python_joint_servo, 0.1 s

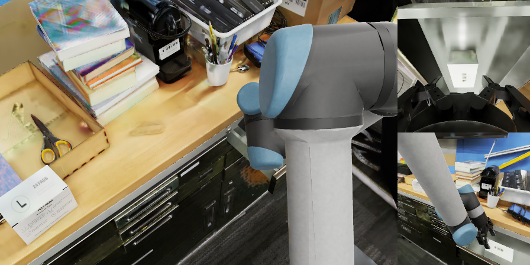R joints -213 -43 111 -180 -117 -130, 537 -327 278, 2 -57 -82, 100 3 0, 84. Camera 129 301 1176, 48 -37 -80, -61 -79 0
arm.servo_j([-3.720, -0.745, 1.943, -3.147, -2.050, -2.269])
arm.gripper.move(0.084)

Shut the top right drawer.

arm.servo_j([-3.770, -0.849, 1.991, -3.045, -1.961, -2.107])
arm.gripper.move(0.060)
